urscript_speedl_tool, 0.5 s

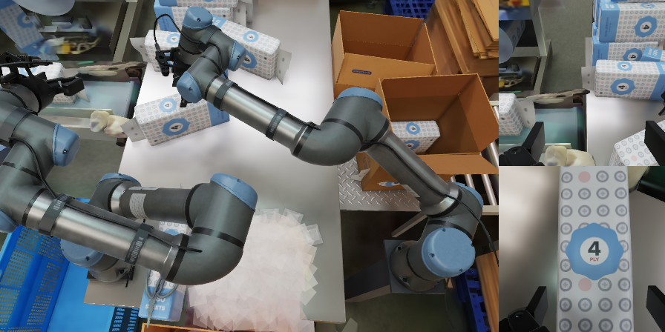R -247 919 720, -35 93 -15, -37 1 93, 88. L -483 667 591, 4 52 85, 100 1 -5, 88. Camera 1415, -1 90 44, 100 1 0

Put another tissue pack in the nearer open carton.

speedl(in_tool([-0.019, 0.000, 0.046, 0.00, 0.00, 0.00]), a=5) # right
rq_move(0) # right
speedl(in_tool([0.000, 0.000, 0.000, 0.00, 0.00, 0.00]), a=5) # left
rq_move(0) # left
